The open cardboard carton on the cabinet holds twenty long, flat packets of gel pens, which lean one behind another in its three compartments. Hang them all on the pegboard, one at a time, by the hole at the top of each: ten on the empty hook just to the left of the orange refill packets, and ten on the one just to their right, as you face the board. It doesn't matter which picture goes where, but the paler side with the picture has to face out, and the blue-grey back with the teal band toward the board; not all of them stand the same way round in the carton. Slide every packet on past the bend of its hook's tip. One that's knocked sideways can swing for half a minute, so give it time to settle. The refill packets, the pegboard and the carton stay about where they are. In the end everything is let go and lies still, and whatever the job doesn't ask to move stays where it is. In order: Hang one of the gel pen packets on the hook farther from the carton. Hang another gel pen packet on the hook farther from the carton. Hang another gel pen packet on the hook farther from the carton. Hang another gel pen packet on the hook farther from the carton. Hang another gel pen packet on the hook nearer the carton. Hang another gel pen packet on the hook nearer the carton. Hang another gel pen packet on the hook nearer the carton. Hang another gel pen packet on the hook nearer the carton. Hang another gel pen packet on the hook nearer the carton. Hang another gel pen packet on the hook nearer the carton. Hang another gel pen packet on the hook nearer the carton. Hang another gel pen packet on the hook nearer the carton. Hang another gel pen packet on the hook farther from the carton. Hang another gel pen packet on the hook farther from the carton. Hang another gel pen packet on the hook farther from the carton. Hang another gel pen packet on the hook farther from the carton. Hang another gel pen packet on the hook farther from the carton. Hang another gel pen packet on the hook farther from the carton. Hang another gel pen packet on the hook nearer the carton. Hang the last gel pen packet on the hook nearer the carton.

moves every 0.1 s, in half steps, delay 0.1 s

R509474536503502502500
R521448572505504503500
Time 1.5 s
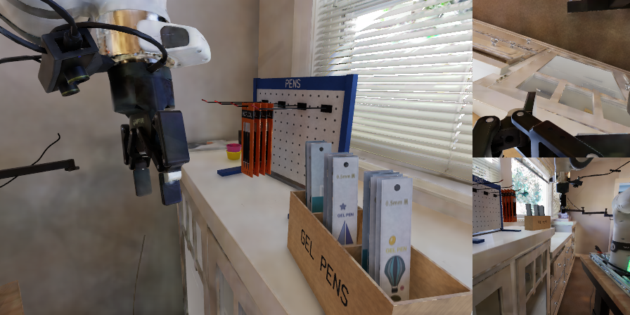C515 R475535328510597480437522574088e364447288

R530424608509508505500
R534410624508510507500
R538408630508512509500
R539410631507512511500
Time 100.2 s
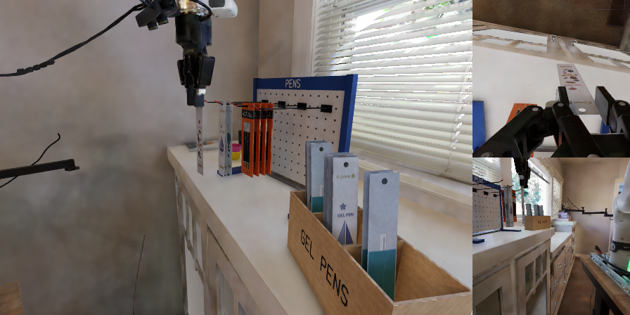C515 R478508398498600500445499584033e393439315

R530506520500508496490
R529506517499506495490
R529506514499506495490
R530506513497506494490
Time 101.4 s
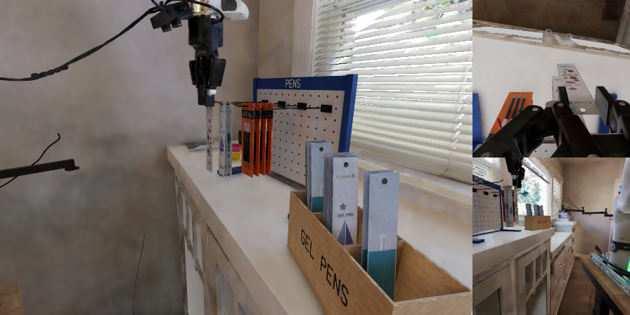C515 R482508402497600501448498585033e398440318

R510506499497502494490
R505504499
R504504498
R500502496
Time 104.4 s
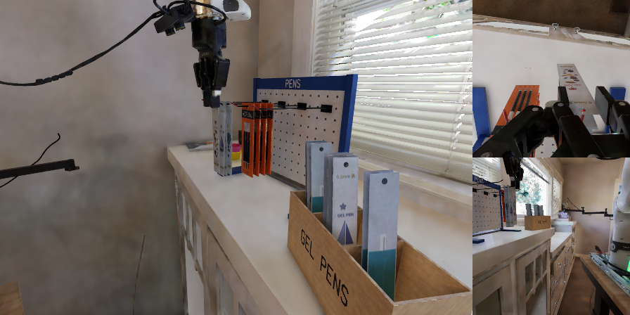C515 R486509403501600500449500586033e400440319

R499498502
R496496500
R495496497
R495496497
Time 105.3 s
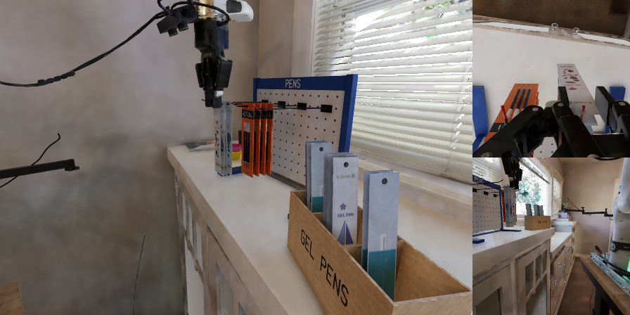C515 R486509403500600499448500586033e401440319

R498498499
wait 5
R505502503
R509506508
R516510512
R521514515
R537514524
R549514531
R556514535
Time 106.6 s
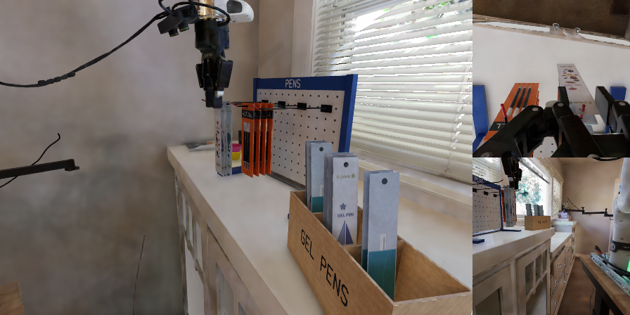C515 R487510404500600499448501585033e403441320

R550510534
R548506533
R543506530
R538506527
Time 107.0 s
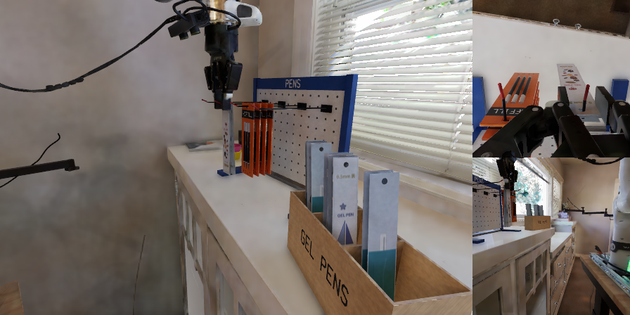C515 R492511407500600499447501585033e407442322

R534506525
R533506524
R531506523
R529506522
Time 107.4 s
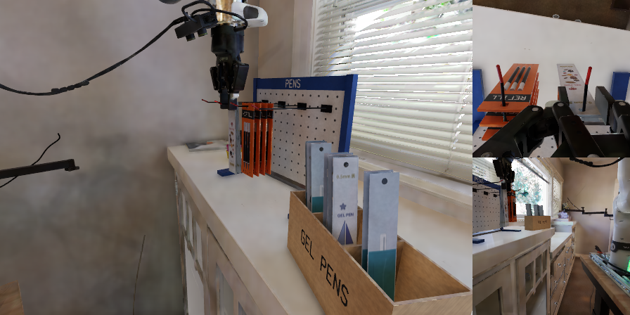C515 R496511409500600499447501585033e410443324

R524506519
R519506516
R514506512
R510506510
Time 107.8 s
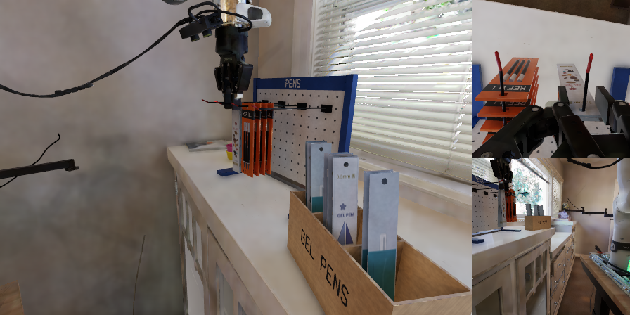C515 R497511410500600500447501585033e412443325

R510506510
R509506508
R506506506
R503506502
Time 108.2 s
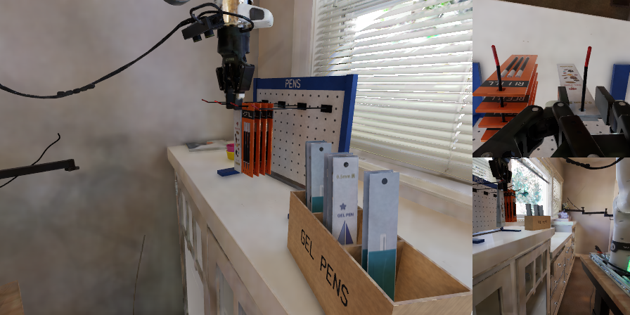C515 R499511411501600500448500586033e413444326

R498504499
R498504496
R496504495
R498502496
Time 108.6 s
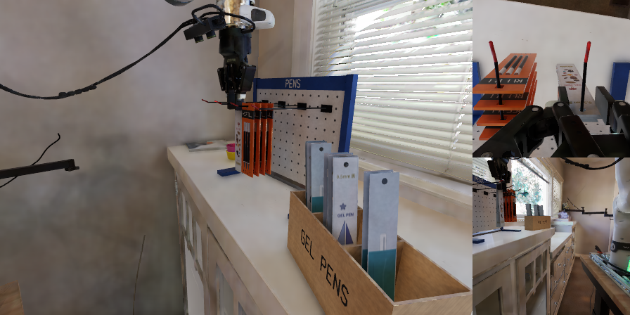C515 R499511411500600500448500586033e414444326

R498502496
R498502496
hold
hold
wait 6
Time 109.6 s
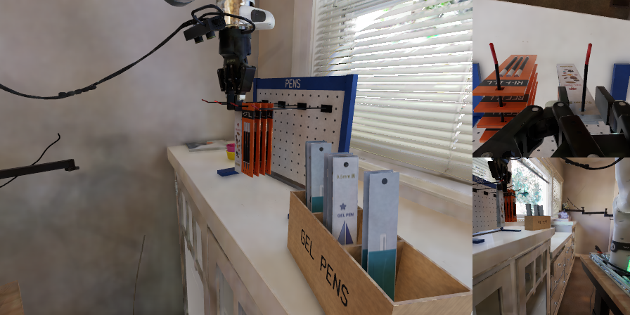C515 R499512411500600499448500586033e414444326

hold
hold
R500498500501500498517
R500498500501500498517
R500498500501500498517
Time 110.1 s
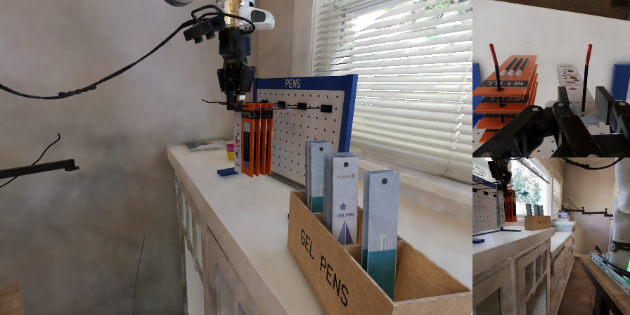C515 R499512411500600499448500586041e414444326

R500500500500500500509
hold
hold
hold
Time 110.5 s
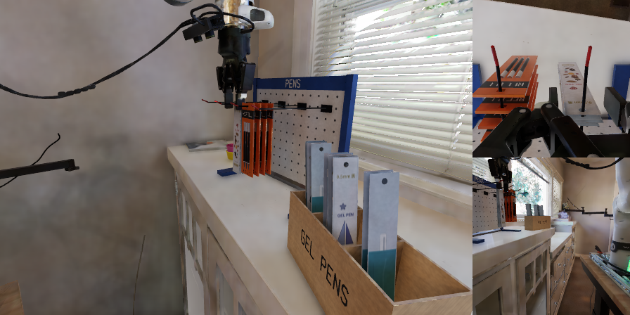C515 R498512411500600499448501586050e414444326

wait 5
R501480503
R501460503
R501432503
R500412500
R510426471500518500520
R521452443498534499520
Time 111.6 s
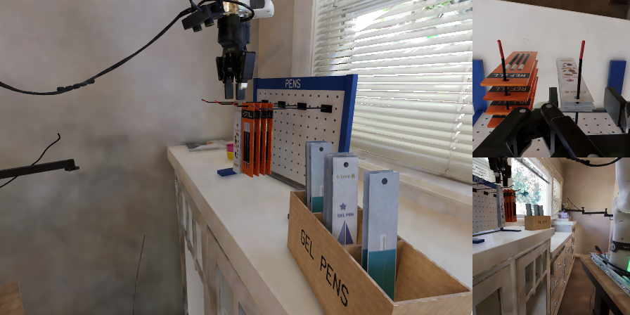C515 R499502411501600500450500586052e413444326

R530478420497548498518
R531492407496554500509
R527498402496556500500
R524500398495556497500
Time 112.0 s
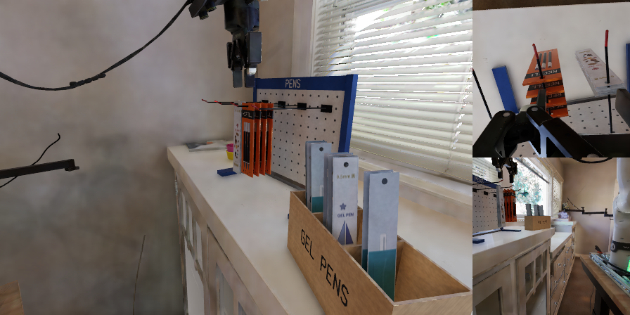C515 R505500400503600499472501596070e412443323

R523498400495558497500
R522498402496558495500
R524498403496558495500
R526500404497558494500
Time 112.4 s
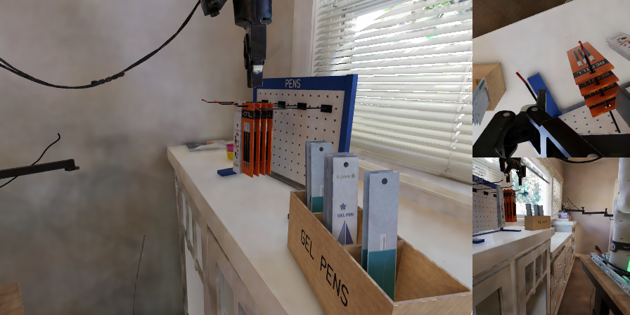C515 R510500385504600496501504600070e410442320

R527500405497558494500
R526502407499558495500
R528502408499558495500
R530502409499558495500
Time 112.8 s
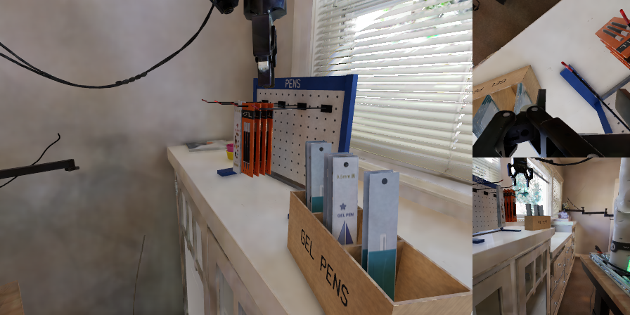C515 R515500371504600493530505595070e408441317

R530500409498558492500
R532500410498558492500
R530502409497556494500
R530506409497556494500
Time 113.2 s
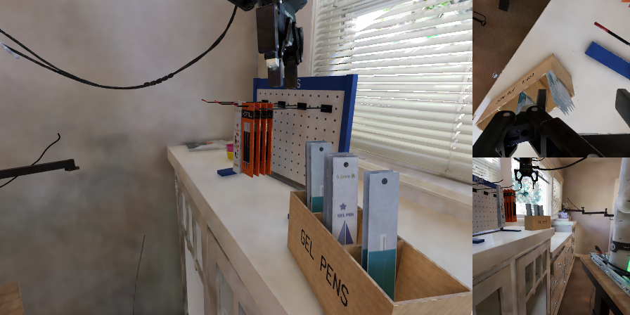C515 R521500357505599491556505583070e408441315

R521506436499542495500
R523510437499540495500
R525514433499542495500
R521514440498536496500
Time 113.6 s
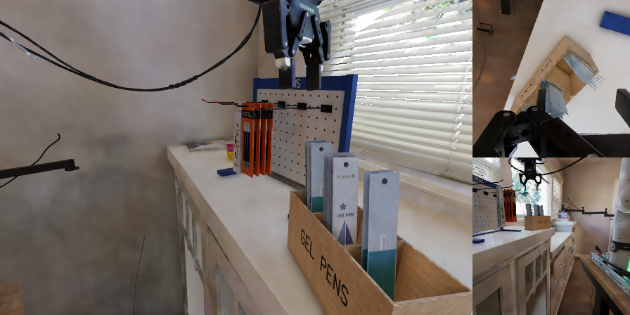C515 R525501346505599488573504568070e408441314

R525520433499536497500
R529526429498538496500
R531528435498536496500
R534532430498538496500
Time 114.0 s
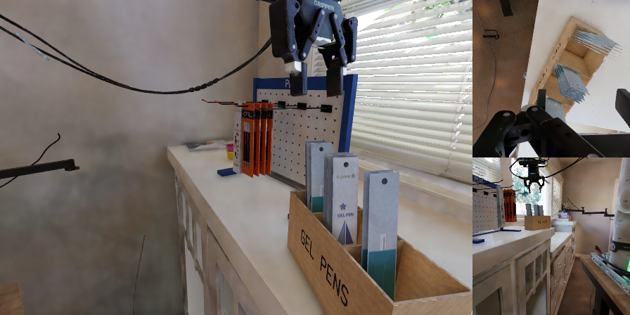C515 R528503336505599486584503554070e409441313

R536534426499540497500
R535532432499538497500
R536534426499540497500
R539536425499542495500
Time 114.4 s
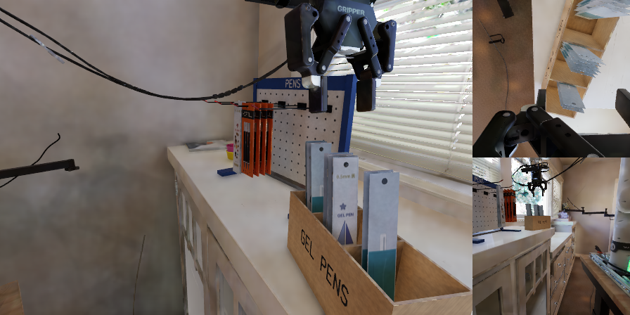C515 R532507324503599485593502537070e412442312

R536534431498538496500
R530544444498530496500
R525548457499522497500
R518550469499518497500
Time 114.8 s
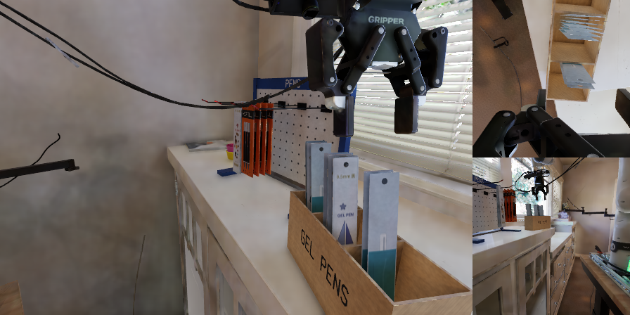C515 R536513315503599484598501521070e415442311

R513542478500514500500
R509536484500508500500
R509532489
R507528492
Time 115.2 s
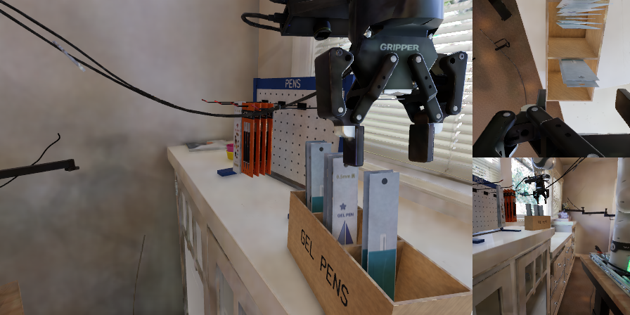C515 R537518312502599484598501517070e416443311

R506528494
R506526494
R506526494
R505526491
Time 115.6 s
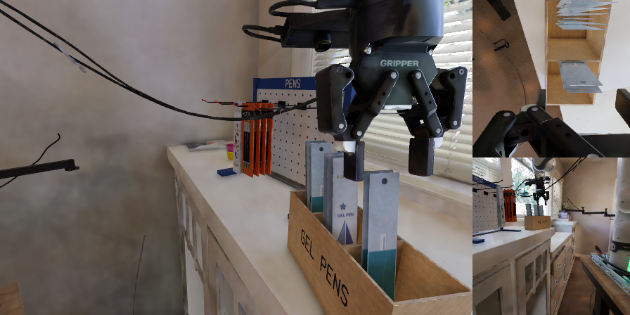C515 R537521312502599484598500517070e417443310

R504520493
R506514494
R505508496
R505506496
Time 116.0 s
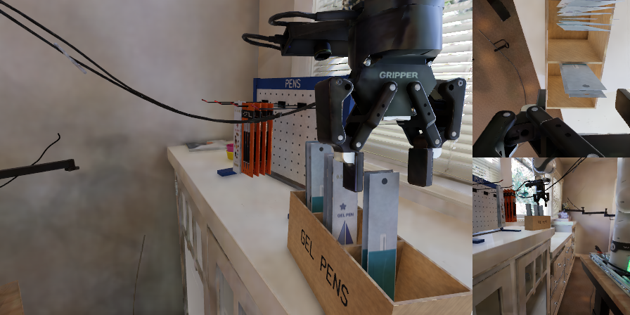C515 R537523311502599484599500517070e417443310

R505506496
R505506496
R505506496
R505504499
R503502502
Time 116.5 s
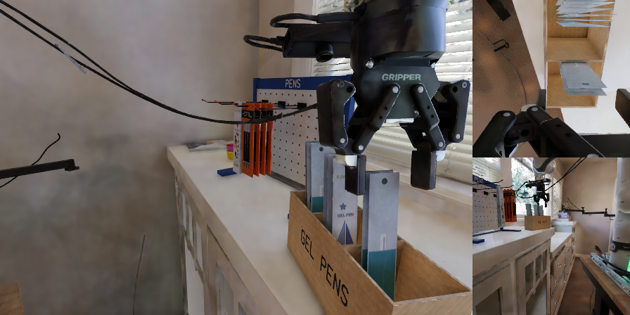C515 R538524310502599484599500516070e417443310

R502500504
R501498503
hold
hold
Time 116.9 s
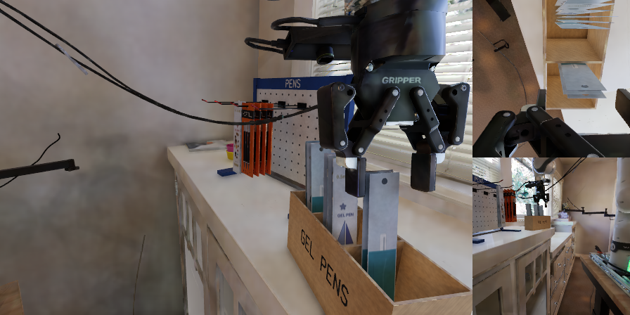C515 R538524311502599484599500516070e417443310

hold
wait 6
R500500500500500500460
R500500500500500500460
R500500500500500500460
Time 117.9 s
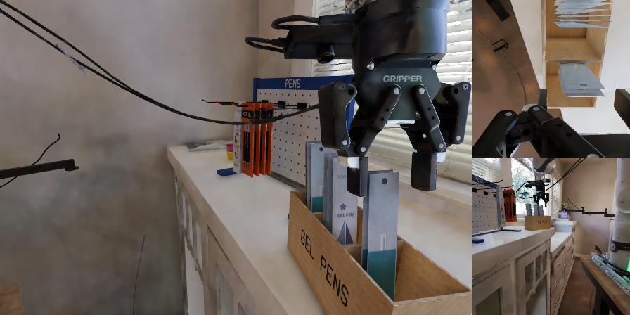C515 R538524311503599484599500516059e417443310

R500500500500500500461
R500500500500500500470
R500500500500500500479
R500500500500500500486
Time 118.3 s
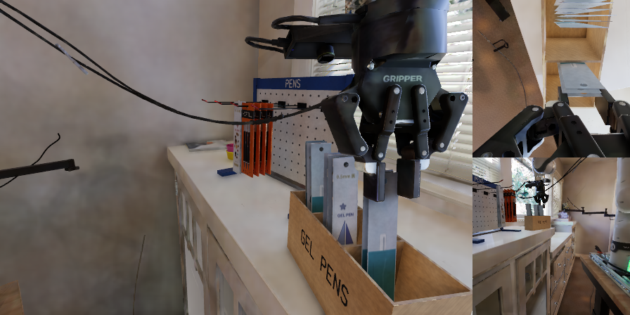C515 R538524311503599484599500516033e417443310

R500500500500500500487
R500500500500500500487
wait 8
R499486497
R500472496
R499426502
R494384506
R490400506
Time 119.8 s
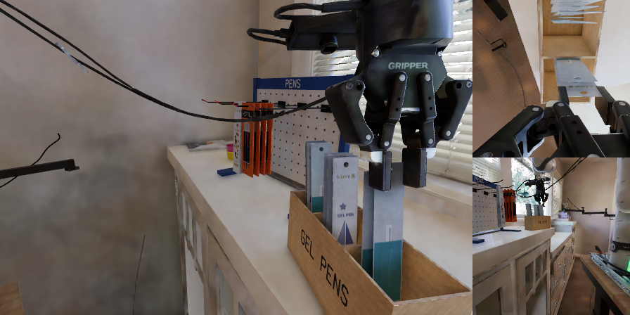C515 R539517311504599483599499515033e417443310

R489430507
R489470507
R490496506501496505490
R490502506500496507490
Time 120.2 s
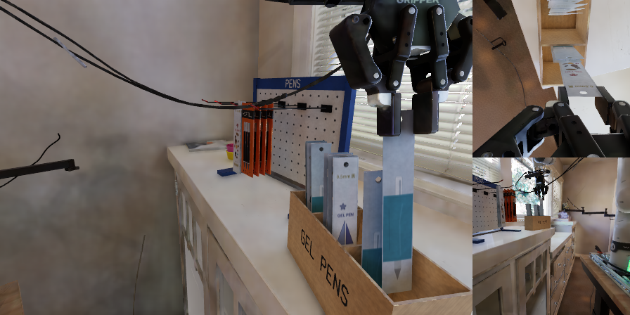C515 R539508311505598483599498514033e416443310

R490502506501496505490
R493502505
R498500503
hold
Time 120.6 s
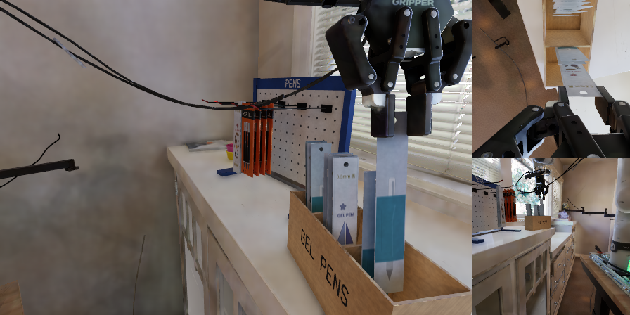C515 R538509311503599483599500516033e416443310

hold
hold
hold
R500456507
R497410512
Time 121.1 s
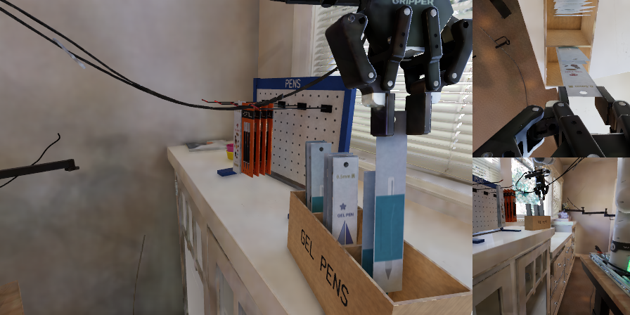C515 R538508311502599483599500516033e416443311

R472400509501490503490
R450412503501480503490
R441444498501476503490
R421468496500468504490
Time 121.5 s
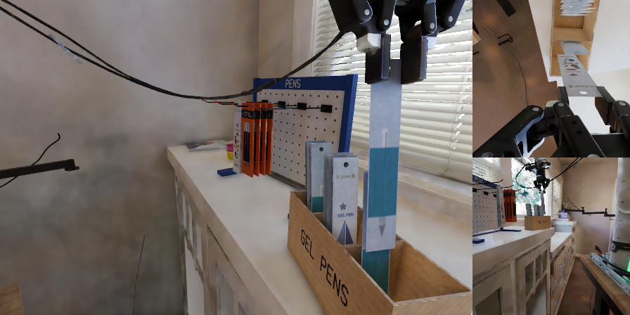C515 R534494312502599483597502523033e414442310

R407484497500462504490
R419496497501470503490
R424506511501464503490
R432514525502458504490
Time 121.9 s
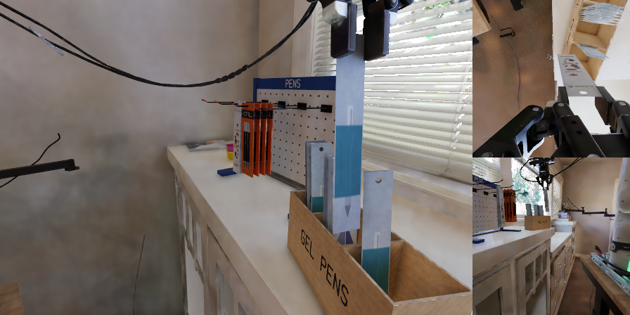C515 R525491312502599484592505540033e406440309

R441524542502452504490
R448528553503448502490
R456530560504446500490
R462530561505446499490
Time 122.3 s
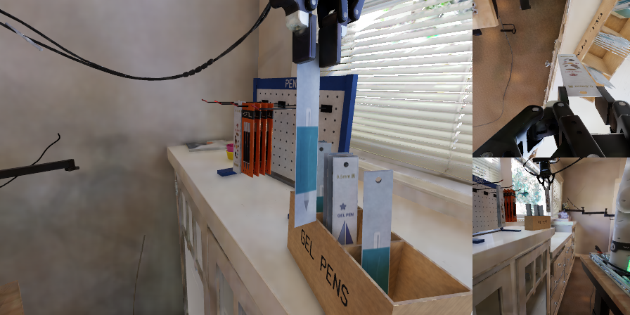C515 R518493319501599485578508562033e400439309

R462528561505446499490
R462528561505446499490
R462528561505446499490
R465528561505446499490
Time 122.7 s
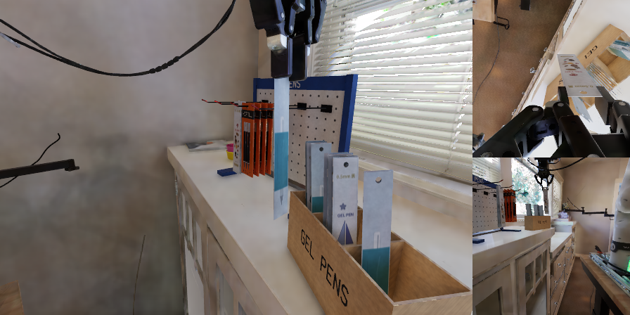C515 R514496329502599489558508581033e397439308

R465528561505446499490
R465528561505446499490
R465528561506446497490
R465528561505446496490
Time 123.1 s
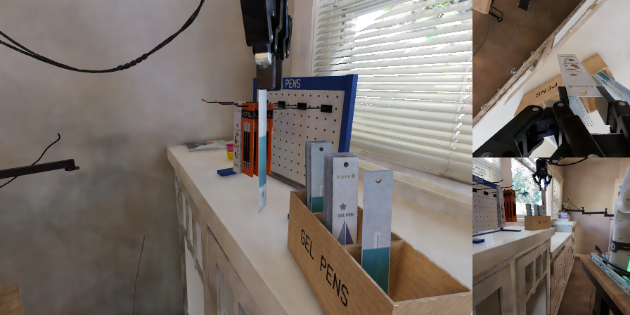C515 R510499338501600492533507594033e394439308

R465528561505446496490
R465528561505446499490
R465528561505446499490
R466528559505446499490
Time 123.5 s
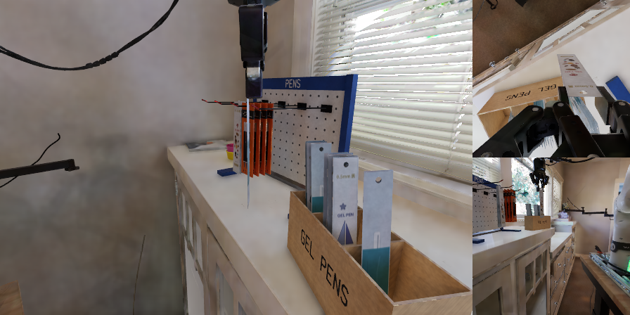C515 R505502348501600494505506600033e393439308

R468528560505446499490
R468526560505448499490
R473526563505448499490
R477526563505448499490
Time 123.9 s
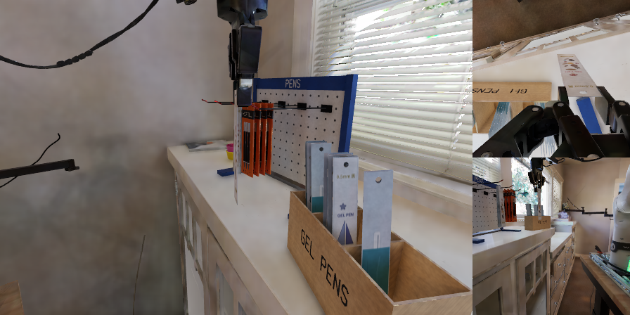C515 R501505357499600497478503597033e393439308

R493526563505450499490
R509526561505458499490
R517524554504466498490
R528516544504478498490
